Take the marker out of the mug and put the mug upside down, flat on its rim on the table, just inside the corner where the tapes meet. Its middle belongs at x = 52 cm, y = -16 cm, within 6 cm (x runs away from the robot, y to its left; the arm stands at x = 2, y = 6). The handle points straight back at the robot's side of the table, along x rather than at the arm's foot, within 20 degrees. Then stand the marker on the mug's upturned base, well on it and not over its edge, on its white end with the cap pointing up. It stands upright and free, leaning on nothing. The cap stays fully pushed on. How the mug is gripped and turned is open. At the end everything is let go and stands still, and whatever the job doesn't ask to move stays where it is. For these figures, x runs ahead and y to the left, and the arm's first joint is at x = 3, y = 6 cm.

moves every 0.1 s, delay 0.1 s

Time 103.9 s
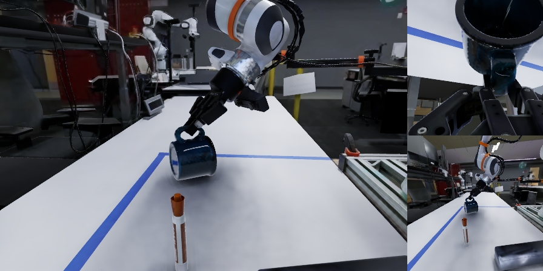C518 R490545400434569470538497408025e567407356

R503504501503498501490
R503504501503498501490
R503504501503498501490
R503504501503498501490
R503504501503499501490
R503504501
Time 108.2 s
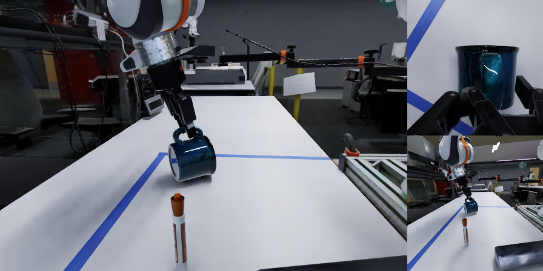C518 R492546398532594512540498408046e551422326

R506502512516501469500
R505502513516501469500
R505502514516502469500
R505502514516502469500e462564506
R504501513515502469500e464565511
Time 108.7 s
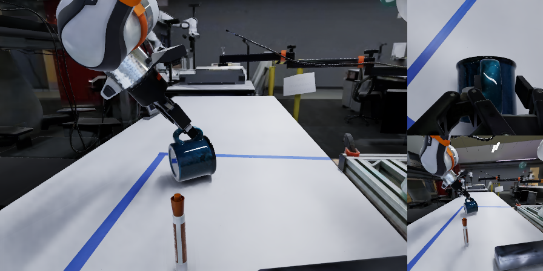C518 R493546399560575526541499409046e539439320

R503501511515502469500
R502500510515502469500
R501500509515501470500
R501500508516501470500
R501500507516501470500
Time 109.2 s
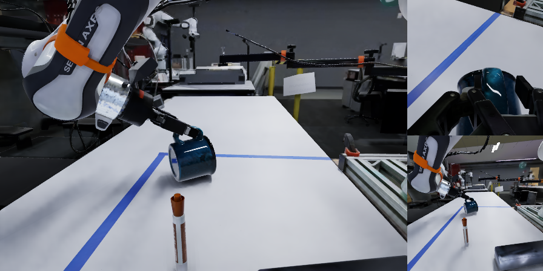C518 R494546400581547535540498408046e530458324

R500501506515501472500
R499502506513501474500
R499503505510501482500
R500502504506501488500
R500500503503501492500
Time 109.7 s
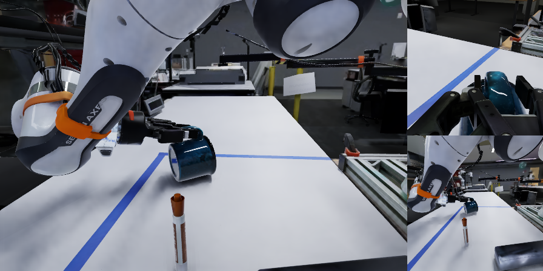C518 R494546401590518539540500408046e525478330

R501496501502501494500
R502495500501502495500
R504496500501502495500
R504499501501501496500
R504502502501500497500
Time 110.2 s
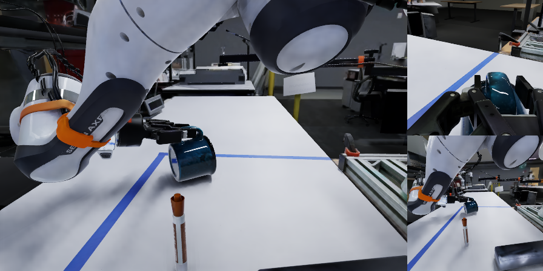C518 R494545401591514539539500408046e525482333

R503503501
R501502499e499499503
R500500499e499496503
hold
R500498499
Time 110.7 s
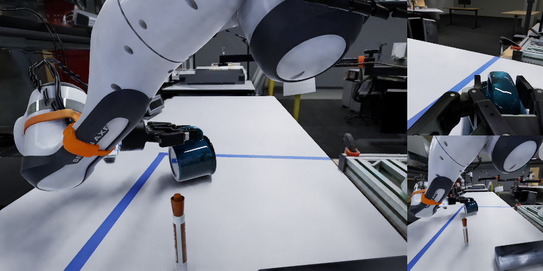C518 R495546402591511540540499409046e525484334

R500498498
R501498498
R501499498
R502499498
R502500499
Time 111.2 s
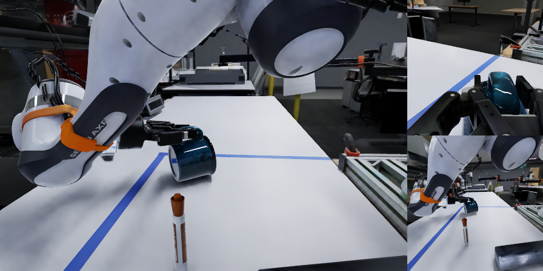C518 R494546402591512540540500408046e524483335

R503500500
R503501500
R503500500
hold
hold
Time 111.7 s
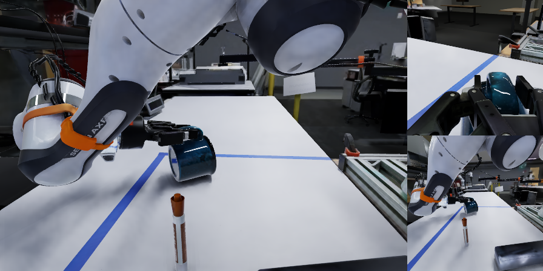C518 R495546402591512539539500408046e524483335

hold
hold
hold
hold
hold
R499501502
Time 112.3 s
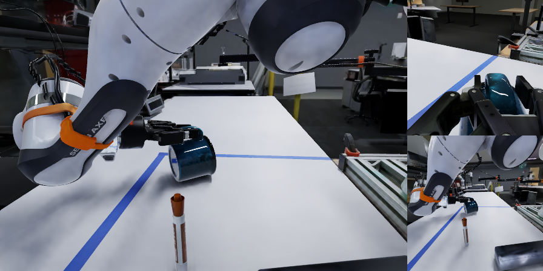C518 R495545401591512539539500408046e524482334

R499501502
R499501503
R499501502
R499501502
hold
hold
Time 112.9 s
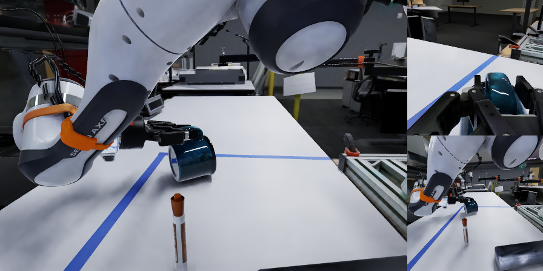C518 R495546402591512539539500408046e525482334

R500500501500500500460
R500500501500500500460
R500500501500500500460
R500500500500500500466
R500501500500501500475
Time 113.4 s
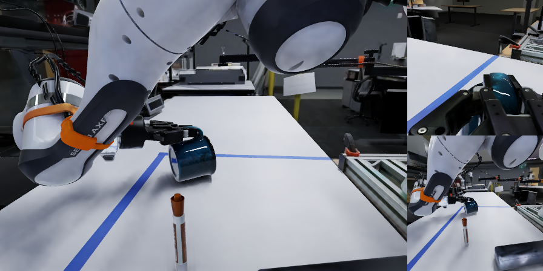C518 R495545402591512539540500408025e525482334

R500501500500501500475
R500501500500501500475
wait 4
R499490503498502504490
R498479506496502509490
R497477512493505516490
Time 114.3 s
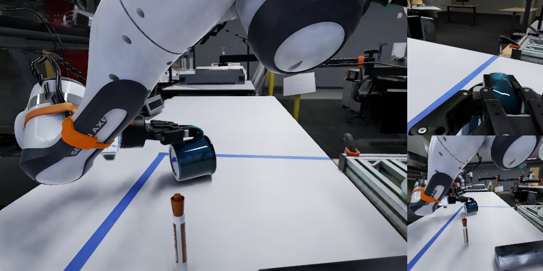C518 R495545403591513539539500408025e524481335

R499476515491507521490
R501479515489509524490
R502484515488510525490
R503490513489510526490
R502495512490510526490
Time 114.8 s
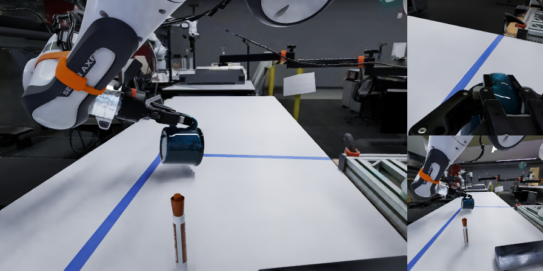C518 R492541412587538531533502406025e525468337

R502498509491510526490
R502500507491510526490e517440507
R504503504491510527490e520440505
R505506502492510527490
R508510497492509528490
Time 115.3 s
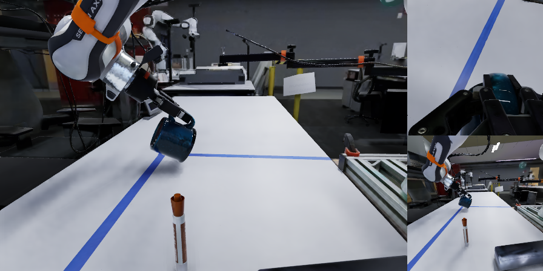C518 R490542420573566518522503402025e528452340

R511512494492509528490
R517514489493509528490
R521514485494509528490
R525513480494508528490
R526512477495507528490
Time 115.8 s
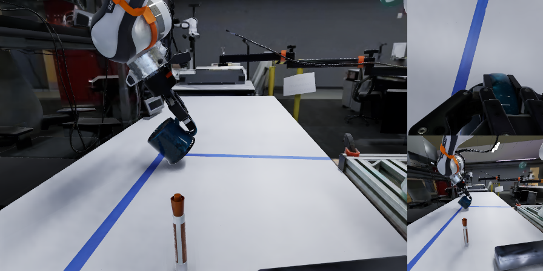C518 R493550424549587508509504400025e535438341

R526512475495506528490
R526512475495506529490e549442508
R524512475496506529490e549445514
R521512474496505529490
R515507475496503522490
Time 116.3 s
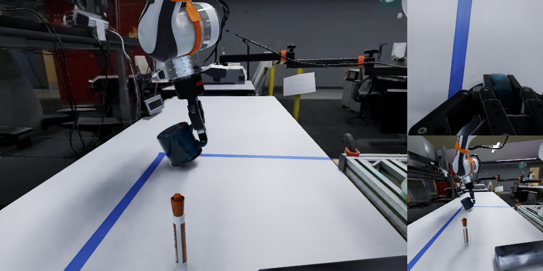C518 R501558422520598504497505400025e544424341

R510505477497502520490
R506504481497501519490
R504504485498501518490
R504502488499501516490
R504500490500500514490
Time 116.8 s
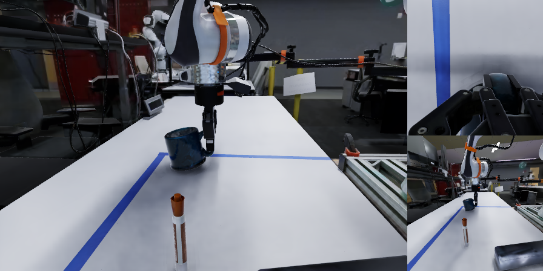C518 R505563417501600502490502400025e551417346

R503499490500500513490
R503499491501500512490
R503499491501500512490
R503497493501499509490
R503494494501498506490
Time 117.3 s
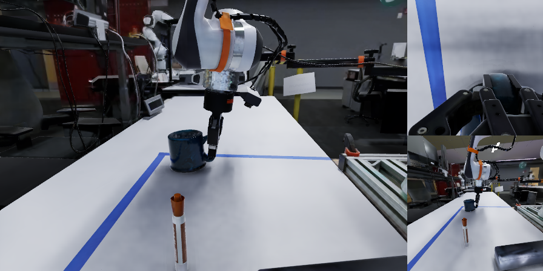C518 R506567415487599502485500401025e553416350

R502492495501497504490
R502491495501497503490
R502491495501497503490
R502491496501497503490
R502491496501498503490
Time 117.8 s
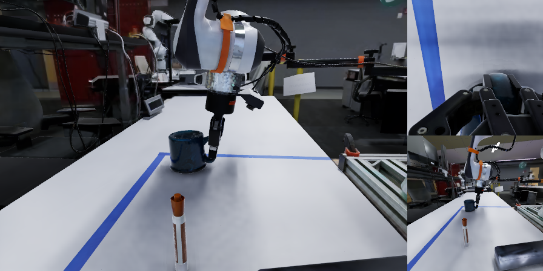C518 R506567415485599503486500401025e554415352

R501492498500499503490
R500494499
R499497500
hold
R499502501
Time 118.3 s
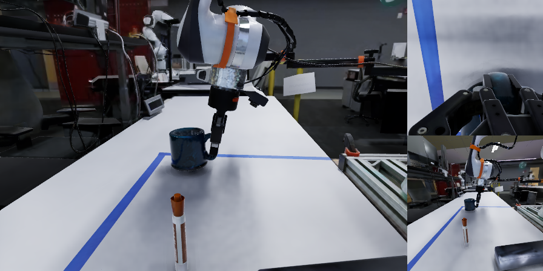C518 R506564414482598502488500401025e557413353

R499503501
R500503501
R500503502
R500503502
R500503502
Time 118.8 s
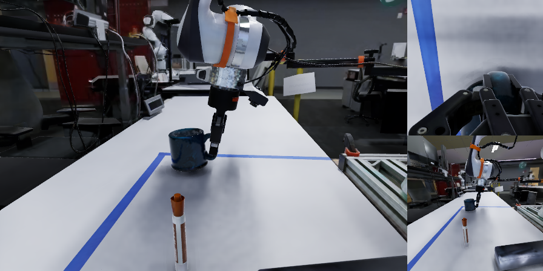C518 R506564414482598502488500401025e557413353

R500503502
R500502502
R499502502
R498501502
R498501502
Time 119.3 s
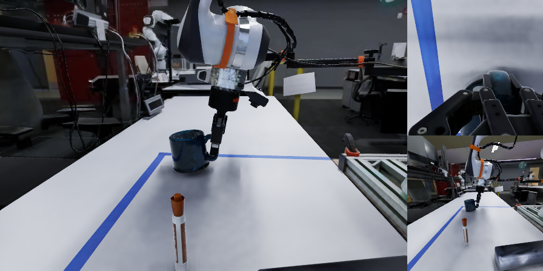C518 R507565414482598502488500401025e557413353

R498501501
hold
hold
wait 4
R501505500
R501509500
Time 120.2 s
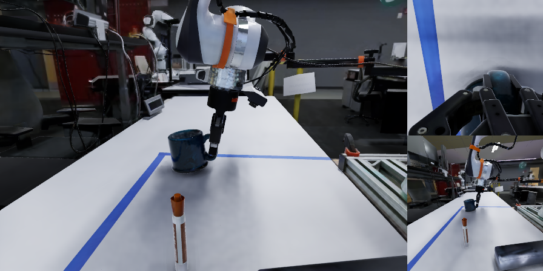C518 R506565414482598503487500401025e556413353

R501509500
R502508500
R502506500501498499535
R502505500500498499535
R501504500500498499535
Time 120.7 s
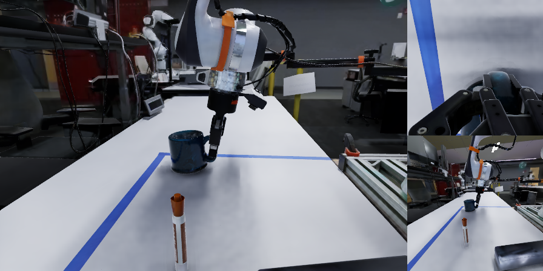C518 R506566414482598503486500401029e555414352

R502503500500499499527
R502502499500499500518
R502501499500499500509
hold
hold
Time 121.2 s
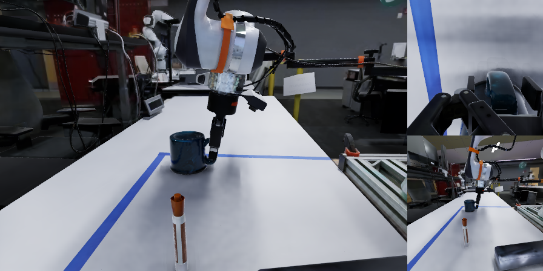C518 R506567414482598503488501401060e555414353

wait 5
R503485499
R505471499
R507457497
R509448492
R510449486497501501500
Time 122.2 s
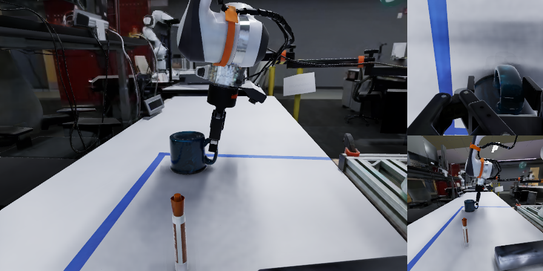C518 R506561418483598506488504401060e559412352

R511454481496501501500
R512463478495501501500
R511470476494501500500
R509477473494501500500
R506482471494501500500
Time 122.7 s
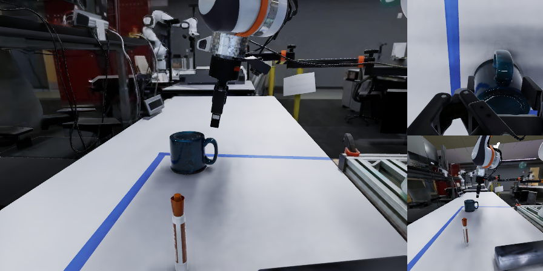C518 R508545417483598507488506401060e577402354

R502486459494501499500
R500488450494501499500
R500491454495501499500
R500494454496501498500
R501496454497502496500
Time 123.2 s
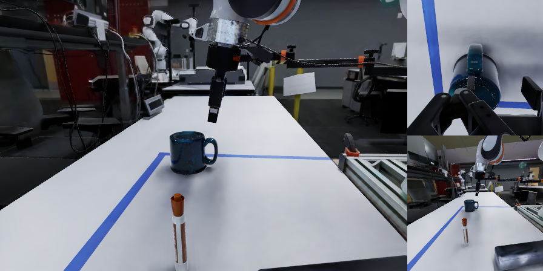C518 R506540405483598505489503401060e592399361

R501498451497502495500
R503500461498502495500
R504500462499501495500
R505500461499501494500
R504499456499502494500
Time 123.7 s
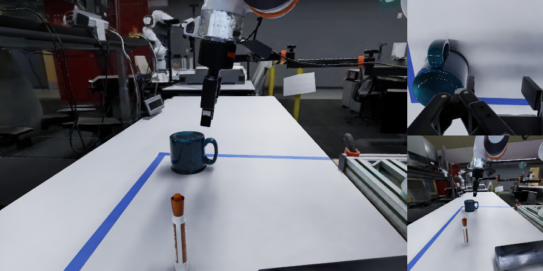C518 R502538389484599503489501401060e596399361

R505500464499502494500
R505500463499502494495
R505500461500501494495
R503499455500501494500
R504500463500501494500
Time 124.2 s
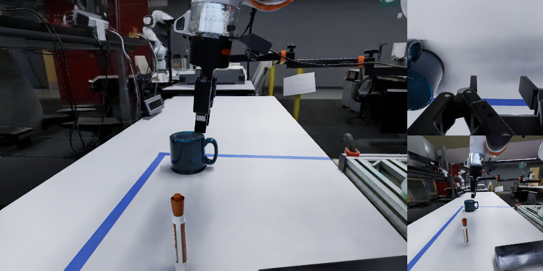C518 R499537375487599501489500401055e596398359

R503500462500501494500
R502499462500502494500
R499498457501502493500
R500499464501502494500
R499499463501502494500
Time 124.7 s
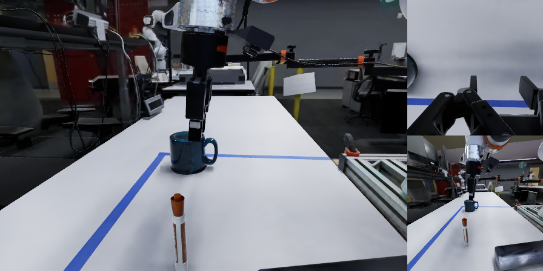C518 R497537359489599500490499401055e595398357

R499501462500503493500
R497501458500503492500
R498503466501503493500
R497504465502503493500
R497505464502503493500
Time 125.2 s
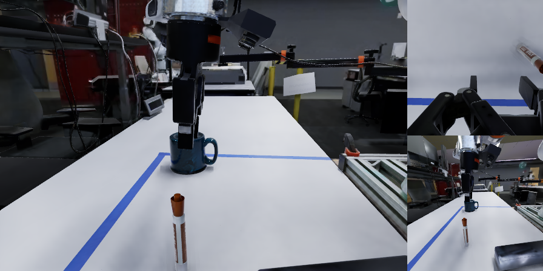C518 R494535344491600498490497401055e593398354

R497504462502503492500
R497504467503502493500
R498510473503502493500
R499515480503503494500
R501518486503503494500
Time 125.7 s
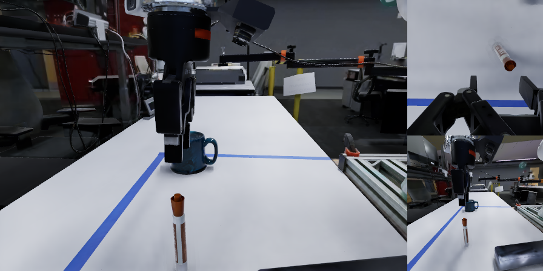C518 R492535331494600498490497401055e589399349

R501518489503503494500
R500516491502503495500
R500514492502503496500
R500513492502502496500
R500512492502501497500
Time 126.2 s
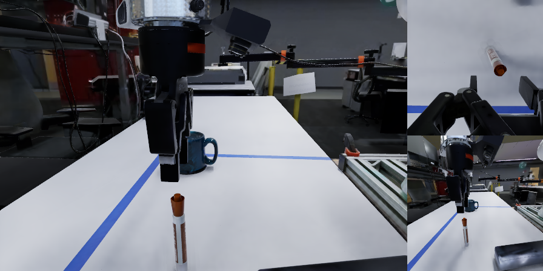C518 R491539327497600498489498401055e584400344

R500512492502501497500
R500511494502501497500
R500509496502501497500
R501508498502501498500
R501506499502501498500
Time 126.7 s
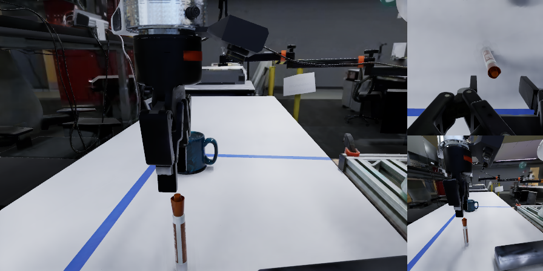C518 R491540325498600498488498401055e582400342

R502506500
R502505500
R502505500
R501504501
R501502501
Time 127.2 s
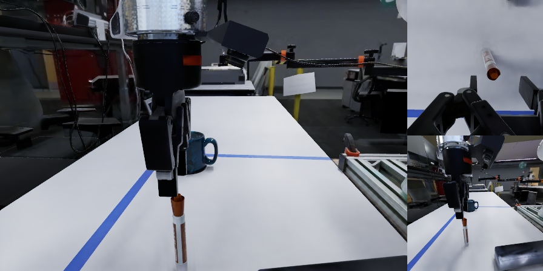C518 R491542324499600499489499401055e581401341

hold
R501499501
R502498501
R502498500
R502498500
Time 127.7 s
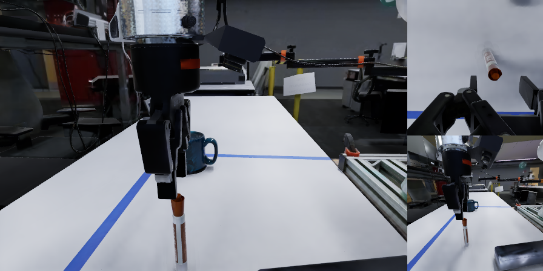C518 R491542325500600500487500401055e580401340

R502498500
R501499500
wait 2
R501507500
R502516500
R502525500
R502533501
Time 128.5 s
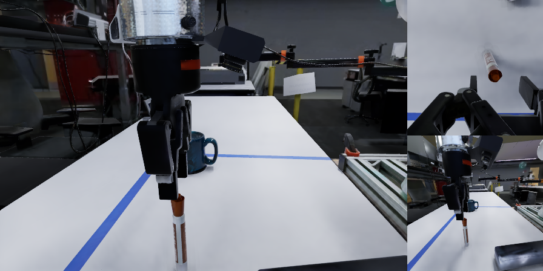C518 R491543325501600500486500401055e579401339

R501536501
R500537501
R499527502
R498516503
R497508503500498502460
